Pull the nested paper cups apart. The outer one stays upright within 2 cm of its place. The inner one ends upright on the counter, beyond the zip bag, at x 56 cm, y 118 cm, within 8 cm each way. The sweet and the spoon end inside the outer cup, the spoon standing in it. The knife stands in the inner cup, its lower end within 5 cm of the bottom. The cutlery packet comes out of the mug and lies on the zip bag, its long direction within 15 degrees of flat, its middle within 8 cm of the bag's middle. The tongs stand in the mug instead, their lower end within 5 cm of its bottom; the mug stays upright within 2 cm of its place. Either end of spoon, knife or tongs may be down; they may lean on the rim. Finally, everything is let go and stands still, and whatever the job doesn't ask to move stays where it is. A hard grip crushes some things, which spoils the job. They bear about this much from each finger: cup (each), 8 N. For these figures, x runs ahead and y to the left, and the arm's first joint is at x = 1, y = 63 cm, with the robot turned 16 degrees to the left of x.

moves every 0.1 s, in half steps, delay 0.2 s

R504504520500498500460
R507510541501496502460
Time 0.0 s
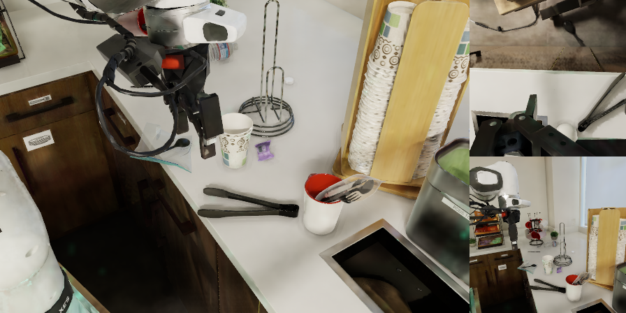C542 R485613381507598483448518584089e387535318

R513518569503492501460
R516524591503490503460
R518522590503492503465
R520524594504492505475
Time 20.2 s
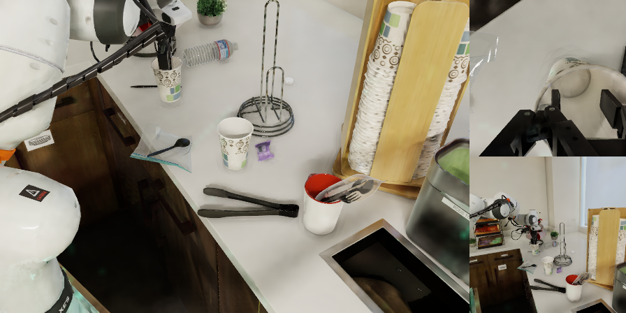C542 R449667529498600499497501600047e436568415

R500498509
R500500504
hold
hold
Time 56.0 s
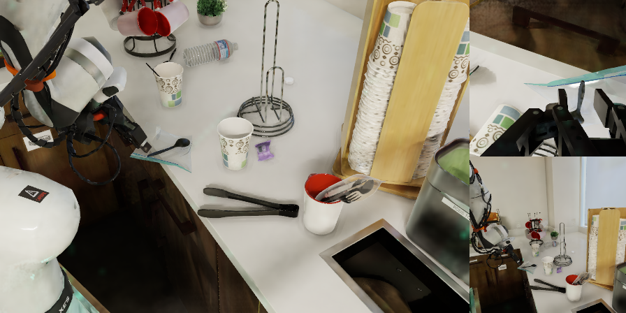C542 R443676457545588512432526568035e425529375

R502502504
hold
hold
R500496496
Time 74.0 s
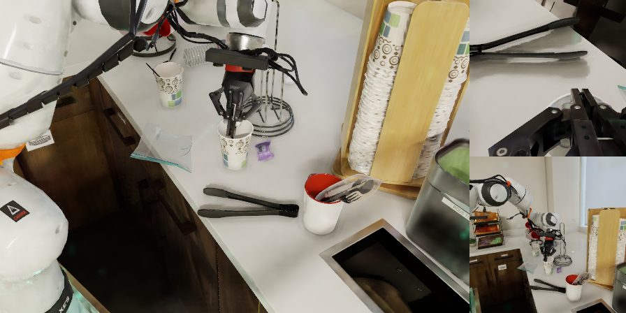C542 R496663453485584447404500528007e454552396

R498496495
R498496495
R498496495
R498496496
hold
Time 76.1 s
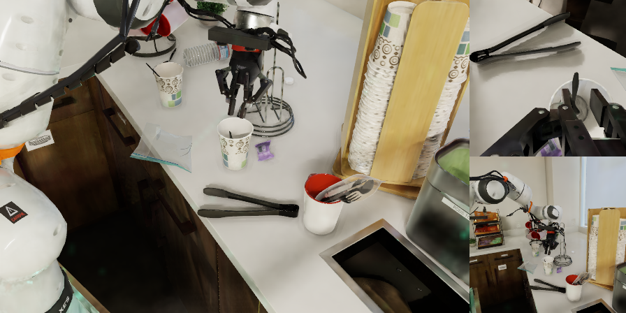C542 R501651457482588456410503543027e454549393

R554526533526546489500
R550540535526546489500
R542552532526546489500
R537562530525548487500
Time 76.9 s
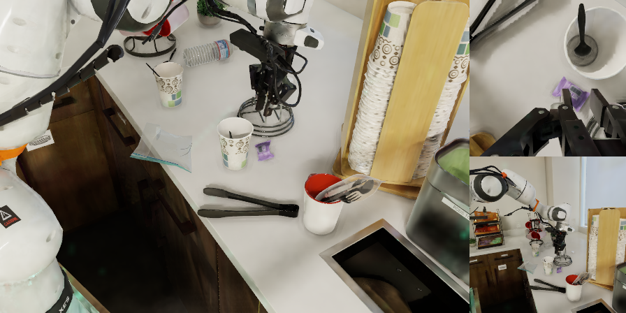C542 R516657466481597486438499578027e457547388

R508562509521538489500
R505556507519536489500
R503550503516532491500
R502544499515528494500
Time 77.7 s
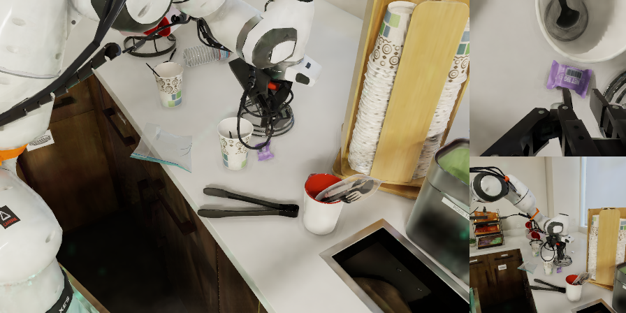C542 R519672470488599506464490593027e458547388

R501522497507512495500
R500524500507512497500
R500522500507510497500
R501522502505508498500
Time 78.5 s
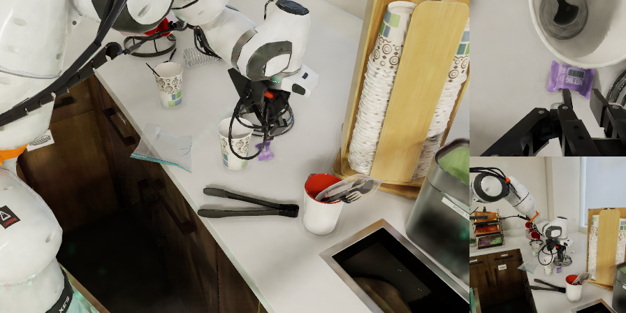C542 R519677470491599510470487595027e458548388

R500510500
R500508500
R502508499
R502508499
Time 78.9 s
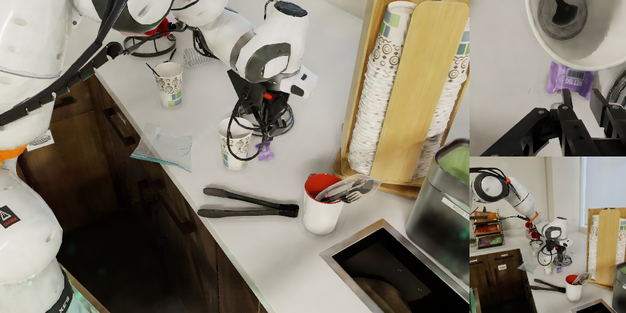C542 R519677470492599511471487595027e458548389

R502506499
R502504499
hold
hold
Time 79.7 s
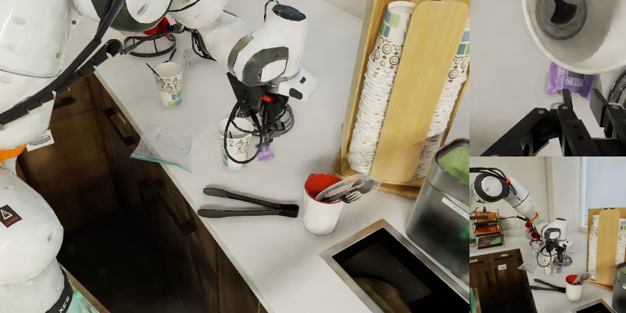C542 R519678470493599512473486595027e457548389

R501516502503494501540
R500528504504492500540
R501540506505490502540
R499546507505490502531
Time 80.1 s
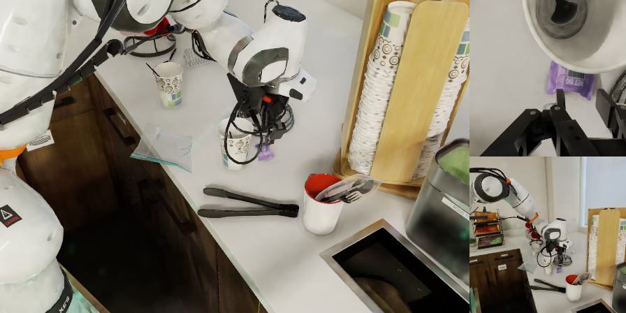C542 R519679470493599513472486595043e458548389

R498544510505490502522
R500532509505492502512
R500526511505494502500
R500520511503496503500
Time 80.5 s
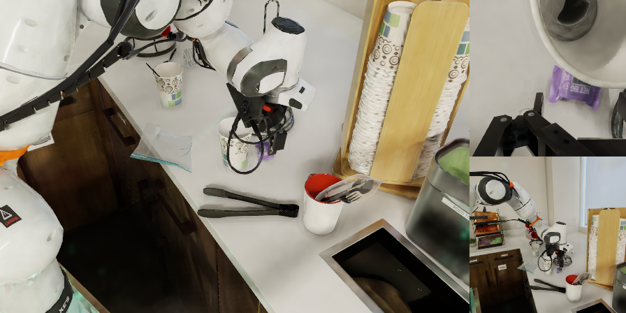C542 R519685470492599513470485594079e459551391

R501518513
R501518513
R502518514
R504514514
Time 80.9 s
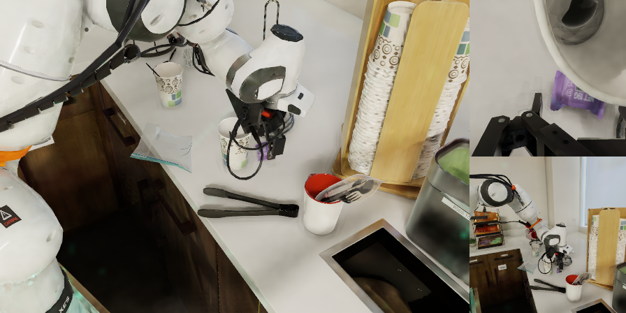C542 R518689470492599513469485594080e460553392

R504512514
R504510514505496502500
R504508514505496502500
R503506512
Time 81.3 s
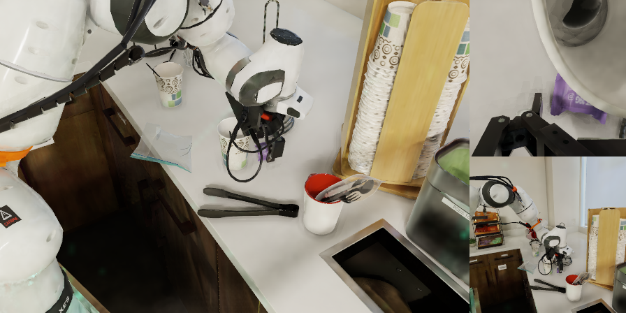C542 R518691470492599513469485594080e461554393

R505502511
R505500511
R505500511
R503500512
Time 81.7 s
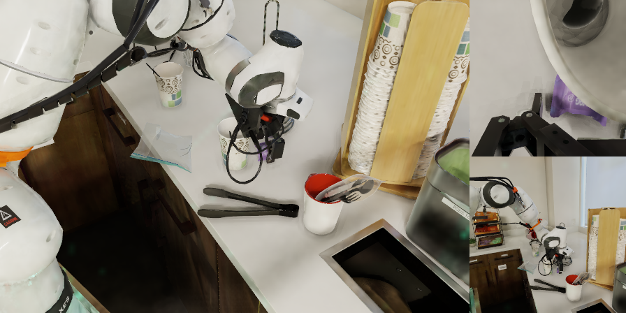C542 R518691471492599514469484594080e461554393

R504500509
R502502505
hold
hold
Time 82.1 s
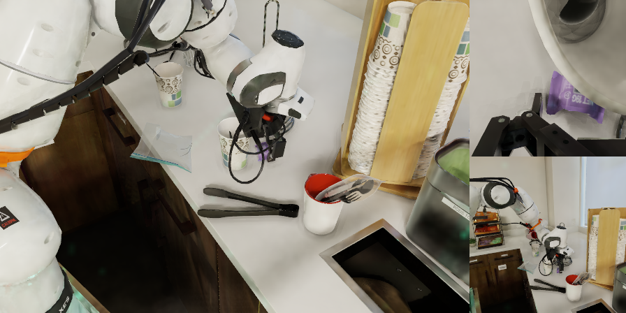C542 R519691472492598515468483593080e462555393

hold
hold
hold
hold
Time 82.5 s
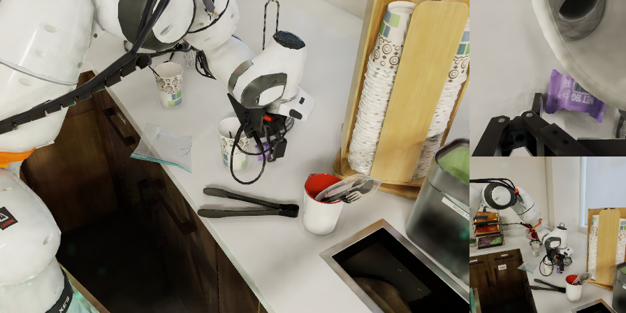C542 R519692472491598516468482593080e463555393

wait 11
R501498497495500498484
R502500495489500496484
R503502492486500493486
R505504491483502492500
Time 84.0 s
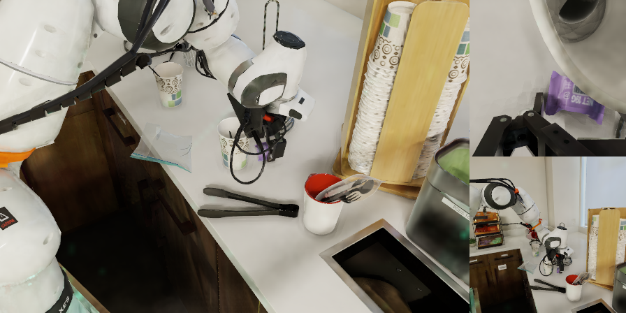C542 R518692472491598515468483593073e462555393

R506506489484502494500
R511506484486502493500
R516508476491502495500
R521508469494502496500
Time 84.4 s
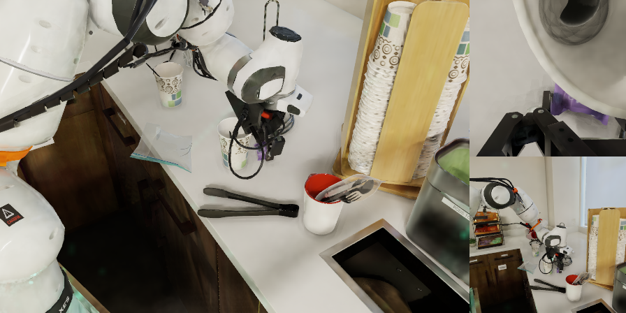C542 R518691471492599509467489594064e460555395

R522508460494502496500
R521508454
R519508448
R516506447
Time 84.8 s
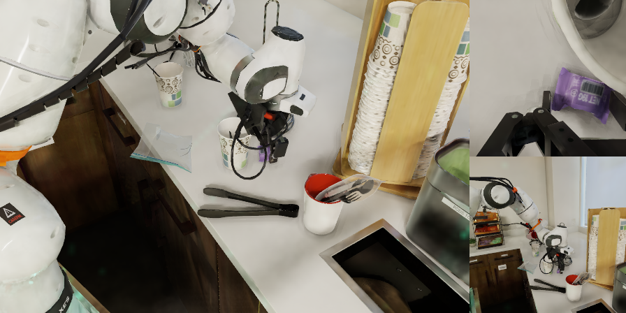C542 R521692468494600507468492594064e460555395

R511502456
R508500459
R505500463
R504498465
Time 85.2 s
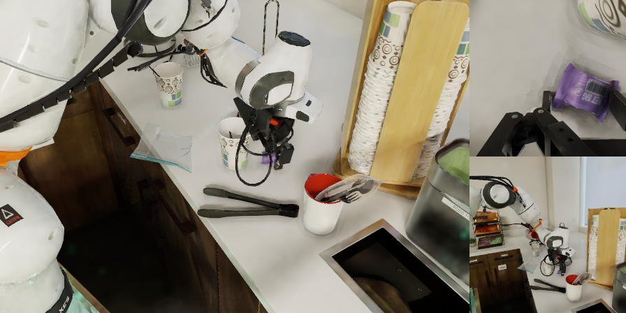C542 R524692463494600506470493595064e461555394

R502498471
R505498472
R505498472501496497500
R506498473501496497500
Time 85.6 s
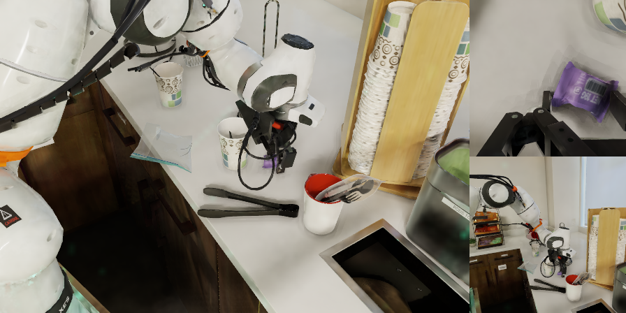C542 R525693460493600505470493595064e462554392

R504498474501496497500
R502498479501496497500
R498498486501496497500
R497498488501496497500
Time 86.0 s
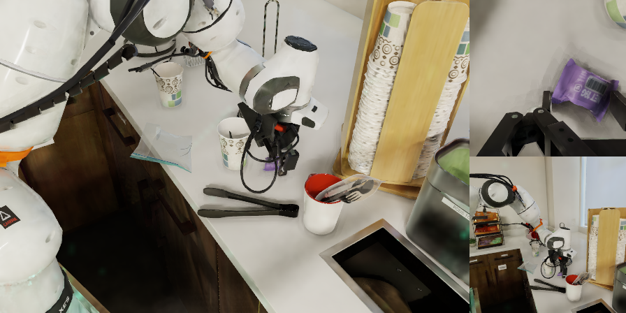C542 R526693458493600505469493595064e463554392

R495498489
R495498489
R496498491
R498498495
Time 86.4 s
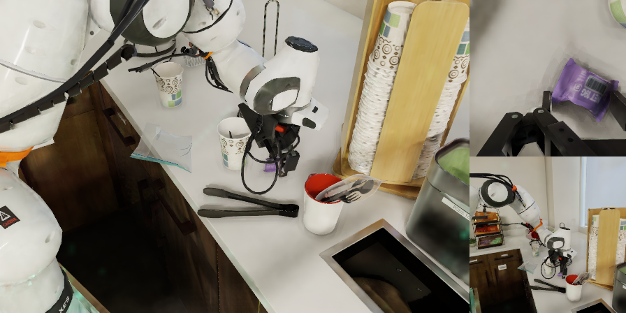C542 R526693457493600505469493595064e463554391

hold
hold
hold
hold
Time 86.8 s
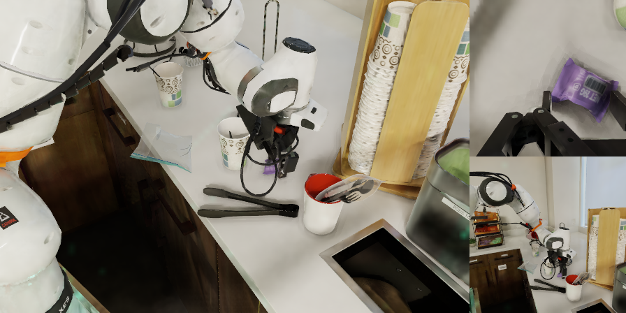C542 R525692456494600505468493594064e462553390

R503502503
hold
hold
hold
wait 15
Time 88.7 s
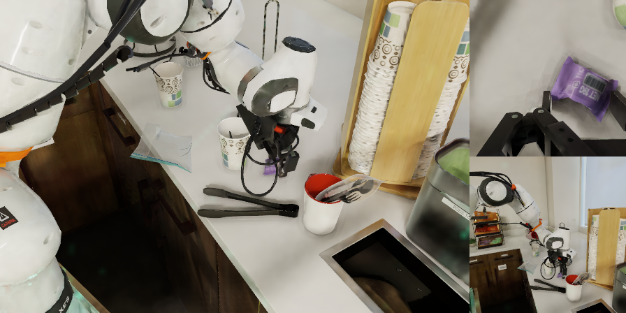C542 R526692456494600505467493594064e462553390

hold
hold
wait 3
R497498499500500500510
R497498499500500500510
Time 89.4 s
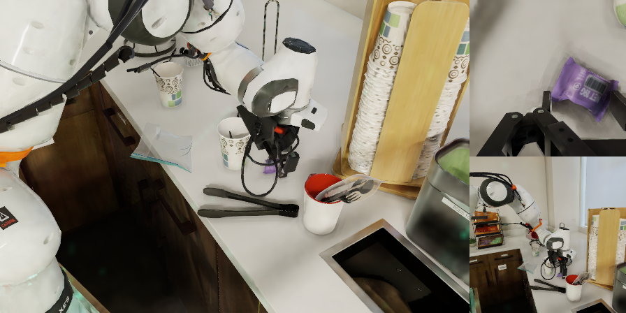C542 R526693456494600505467493594064e463553390

R497490499500500500509
R497482499
R497464499500504500500
R497448499501506502500
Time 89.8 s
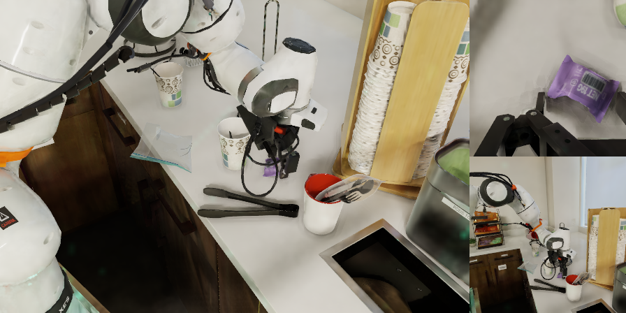C542 R526693456494600505467493594074e463553390

R495446498503522507500
R493452494507536510500
R492462491509546516500
R489472490510550518500
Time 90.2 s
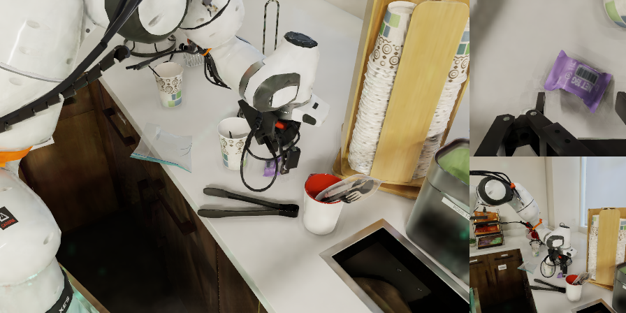C542 R527689457494600507472492596074e462552389

R484478488511552519500
R480480489511554519500
R475480489511554519500
R475478489511554519500
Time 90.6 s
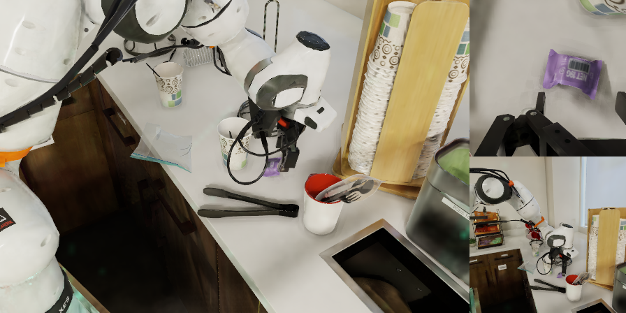C542 R528686457489599513496486599074e463550387

R475476489513554519500
R477476488512554517500
R479478487512556517500
R482478488511556515500
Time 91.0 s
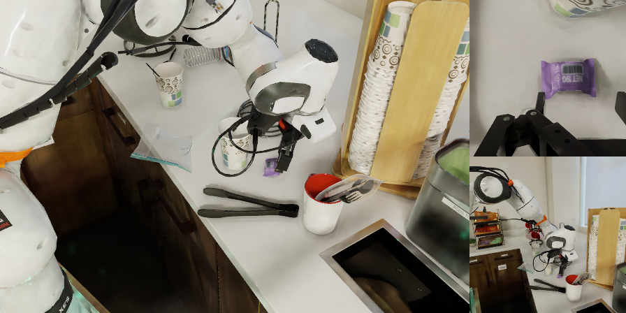C542 R527686456485597521522482596074e463549385

R482480488511556515500
R484480488511556515500
R483480486511556515500
R485480485511556515500
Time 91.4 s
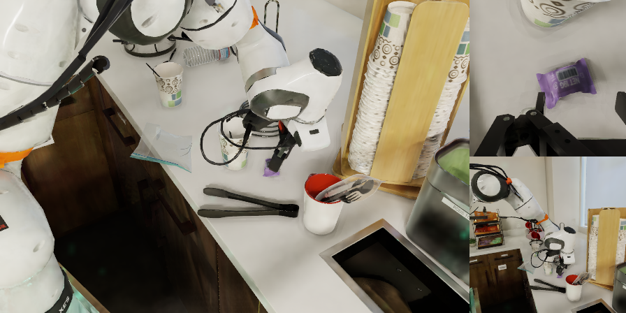C542 R526685456483594530548481586074e464548383

R485480485511556515500
R485480485511556515500
R484480483509556516500
R486480482509556516500
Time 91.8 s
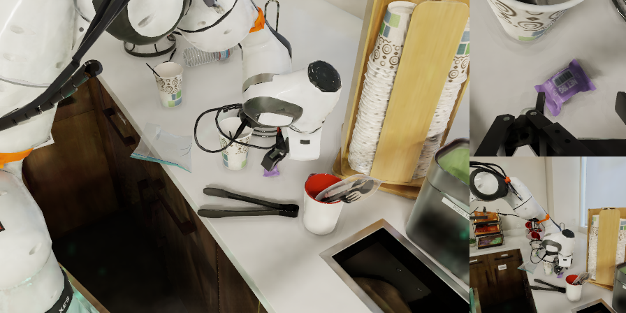C542 R526684455485590540570481569074e464547381

R486480482508556514500
R485480480508556514500
R485480480508556514500
R484480479509556516500
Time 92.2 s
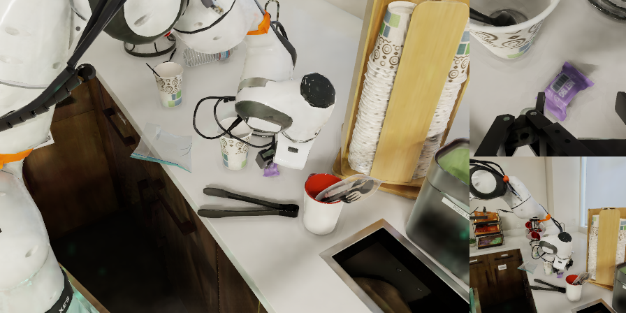C542 R525683455489587548586485548074e463545379

R486482478507554516500
R487482475506550515500
R488482477506546513500
R488482477505542511500
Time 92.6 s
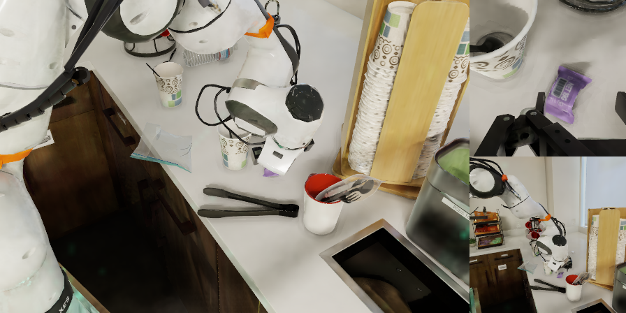C542 R525683454495584554597490524074e462544378

R486484478504538509500
R486484478504534509500
R487484480501528508500
R489486479501526506500
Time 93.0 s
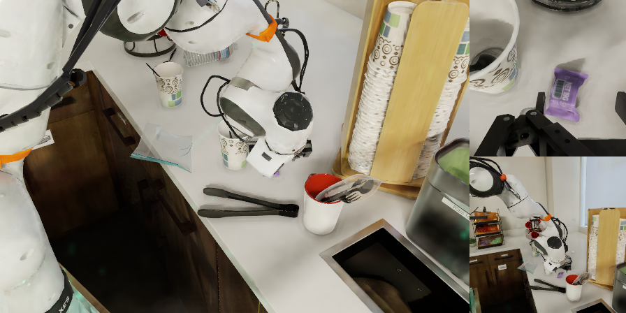C542 R524682454501582558600496505074e462543377

R490486478500522504500
R489486479500520504500
R486488478499514503500
R486488478499512503500
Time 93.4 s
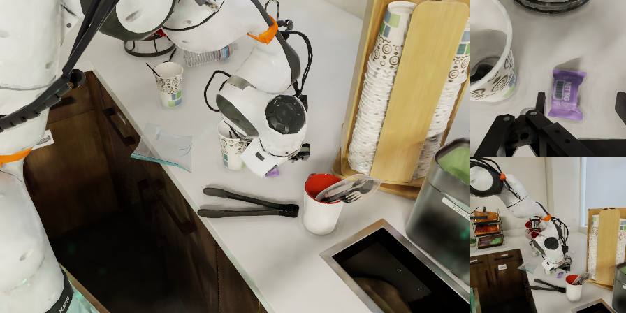C542 R524682453504581559600499495074e461543377

R486488478498510501500
R489488479498508501500
R489488481498506501500
R489488481
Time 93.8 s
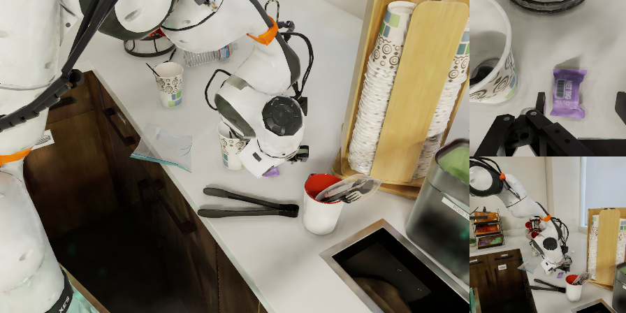C542 R524682453505581559600500492074e461542377

R489488481
R491488484
R491490489
R496492495
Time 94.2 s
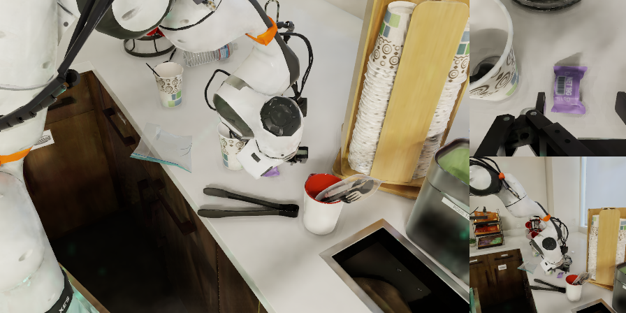C542 R523681451505581558600500491074e460542376

R497498499
hold
R503504501
R503506501
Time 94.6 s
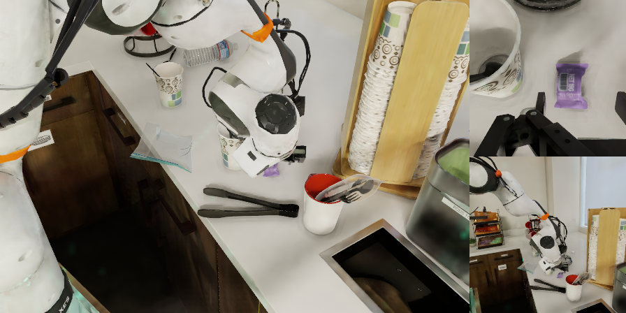C542 R522680450506581558599500490074e459540375

R503504503
R503504503
R503504503
R503504503
R503504503
R503504503
R503504503
R503504503
R503504503
R503504503
R503502503
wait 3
